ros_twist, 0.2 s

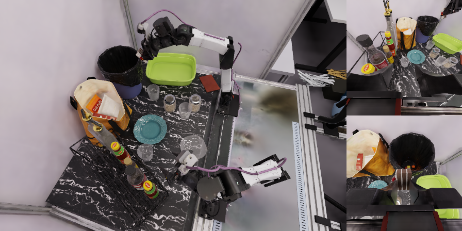R 505 -212 359, 89 12 -43, 11 -99 -3, 31. L 213 281 344, 91 -41 -9, -41 -91 1, 69. Camera 142 451 972, 15 -49 -86, -96 -28 0

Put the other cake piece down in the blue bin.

right_twist: {linear: {x: 0.125, y: -0.066, z: 0.050}, angular: {x: 0.00, y: -0.30, z: -0.11}}
right_gripper: {position: 0.023}
left_twist: {linear: {x: 0.000, y: 0.000, z: 0.000}, angular: {x: 0.00, y: 0.00, z: 0.00}}
left_gripper: {position: 0.070}
